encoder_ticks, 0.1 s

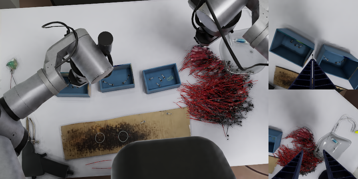R joints -68 -48 52 -76 -66 91 -80, 461 -250 139, 10 -8 -99, 50 -86 12, 50. L joints -58 36 -52 -91 53 95 6, 386 133 81, 9 11 -99, 43 -90 -6, 4. Camera 135 18 1128, 19 -2 -98, -9 -100 0
1272,1498,2641,1183,1296,3081,1133,50,1390,2460,1456,1014,2654,3134,2115,4

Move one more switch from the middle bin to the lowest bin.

1272,1498,2641,1183,1296,3081,1133,50,1420,2555,1457,1066,2742,3041,2336,0
